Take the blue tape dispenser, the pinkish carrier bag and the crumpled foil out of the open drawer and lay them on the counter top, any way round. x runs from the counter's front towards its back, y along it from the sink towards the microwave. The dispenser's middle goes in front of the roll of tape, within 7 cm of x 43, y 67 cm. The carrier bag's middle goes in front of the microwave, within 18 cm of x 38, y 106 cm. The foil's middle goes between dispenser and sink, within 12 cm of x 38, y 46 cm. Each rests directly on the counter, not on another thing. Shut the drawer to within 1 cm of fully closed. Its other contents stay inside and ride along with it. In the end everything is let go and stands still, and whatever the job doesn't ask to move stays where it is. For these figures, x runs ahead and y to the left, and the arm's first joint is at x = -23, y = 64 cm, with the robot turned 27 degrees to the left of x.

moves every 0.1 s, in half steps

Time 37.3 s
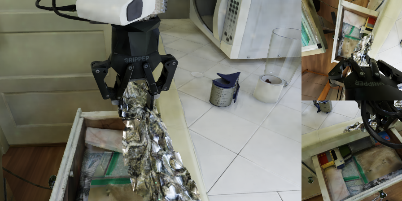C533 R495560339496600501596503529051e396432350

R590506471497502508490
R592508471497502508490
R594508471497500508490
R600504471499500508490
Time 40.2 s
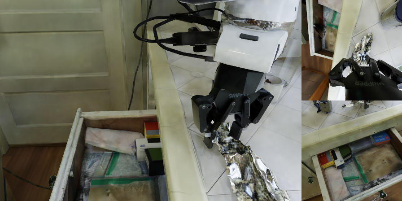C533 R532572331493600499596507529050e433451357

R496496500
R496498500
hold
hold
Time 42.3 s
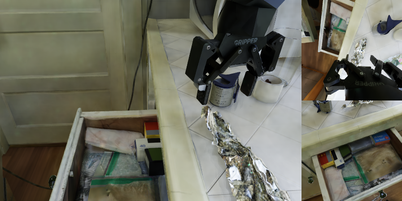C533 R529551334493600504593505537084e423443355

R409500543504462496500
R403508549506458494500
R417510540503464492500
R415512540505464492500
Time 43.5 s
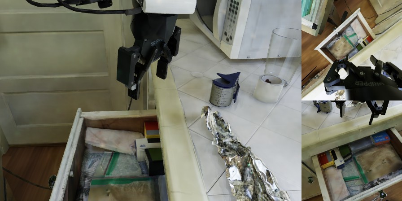C533 R498556352491599513559495580084e399433352

R423514544507464489500
R419516546509462487500
R433514539507468489500
R431522541509468489500
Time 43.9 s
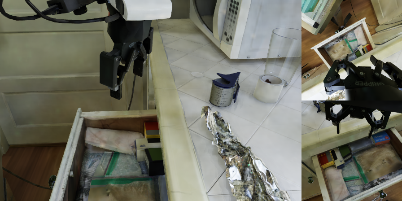C533 R489558357490598515546491589084e392432350

R429528543511466489500
R427540548511462489500
R427550548511462489500
R433558545511464489500
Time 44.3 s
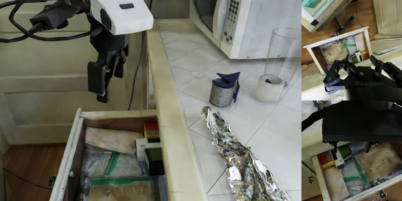C533 R479563362489598518528486595084e388431349

R439566543511464489500
R449574536511466489500
R454582531509468489500
R466594523507472491500
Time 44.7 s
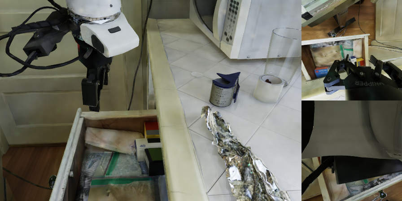C533 R470574369488597523508478597084e390431350

R473604516505474492500
R484586507502482494500
R488588501500482494500
R490590501500482494500
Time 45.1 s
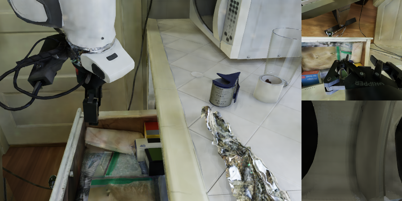C533 R466585372487596526497474596084e399433355

R492588501500482494500
R494586498498482496500
R498578498496484496500
R500568498494486494500
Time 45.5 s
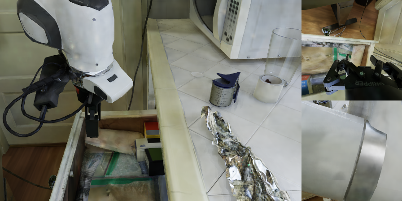C533 R464596374486595528489471595084e409437361

R502556496494488494500
R502546494494490494500
R503534490496494496500
R505528488496496496500
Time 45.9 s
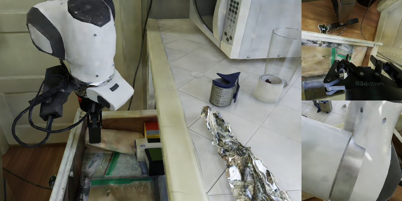C533 R463602375485595527485471594084e415440365

R505526488496496496500
R503526488496496494500
R503526488496496494500
R501528488494496494500
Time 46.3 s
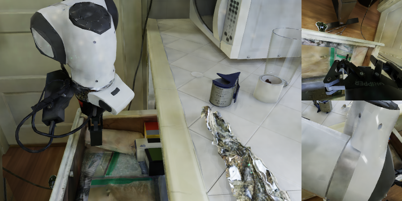C533 R463604376485595528482470594084e418441366

R503522486494496496500
R503518484494498496500
R505512484494500496500
R505508484494500496500
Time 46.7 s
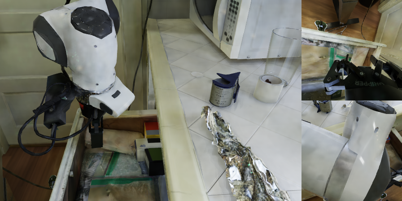C533 R463606376484595527481470594084e420442367

R505506484494500496500
R503506484494500496500
R501506486
R499506490
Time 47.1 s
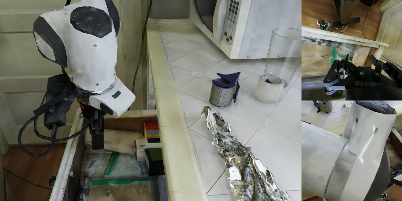C533 R464606375486596526481472594084e420443367

R498504494
R496500498
R498498500
R498498500
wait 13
R498514500
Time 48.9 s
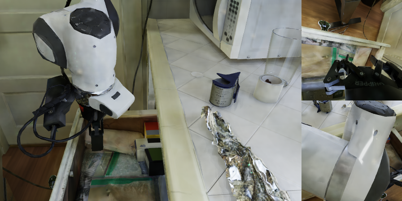C533 R463607374486596525481473594084e421443368

R496532502
R496550500
R496566498
R500570496
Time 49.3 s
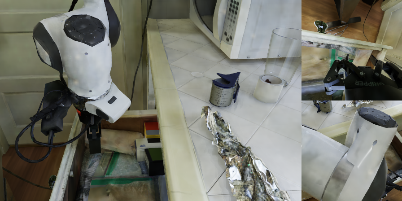C533 R462611375487596526481472594084e423445369

R508568497
R512552499
R514538499
R515528491
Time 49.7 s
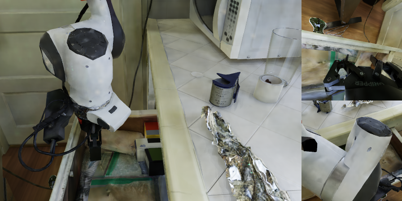C533 R461616374486596525481472594084e428449370

R515522481
R514520473
R514522467
R513522463
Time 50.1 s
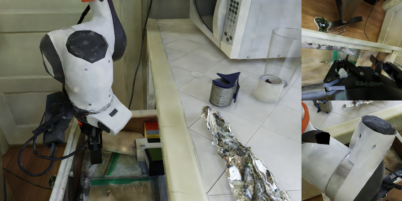C533 R462616371487596525481472594084e429449369

R513522461
R511522463
R509524463
R508522473
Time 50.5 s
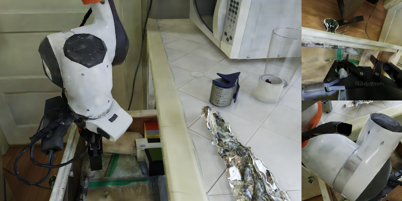C533 R463616367488596525481473594084e430449367

R505522482
R503504490
R504488494
R502478500
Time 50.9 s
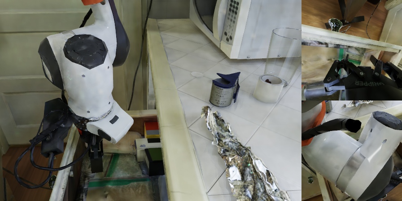C533 R464616365488596524480474594084e430449366

R499466508
R492466523504502506500
R486470533504502506500
R483478541506502506500
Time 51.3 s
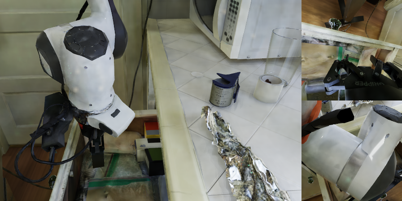C533 R465613366488596525479473594084e427447366

R483486541504502506500
R483492541504502506500
R485494539504502506500
R488496533504504506500
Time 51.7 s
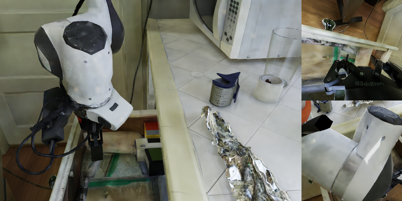C533 R463611370488596526478471593084e425445366

R490496531504504506500
R490496531504506506500
R490496533504506504500
R491496535504506504500
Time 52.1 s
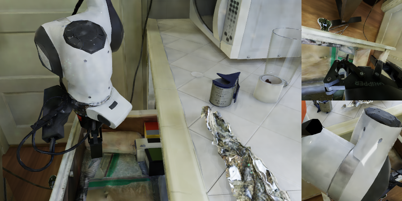C533 R462611373487595528478470593084e424445367

R492496529504504504500
R494498521502504504500
R495498516502504504500
R495498514502504504500
R495498514502504504500
R495498514502504504500
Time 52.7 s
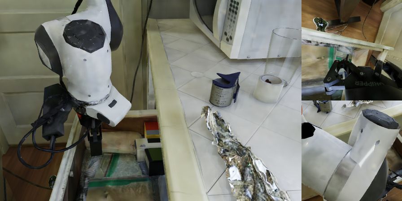C533 R462611375487595528479469593084e424445367

R495498512
R497498508
R500498504
hold
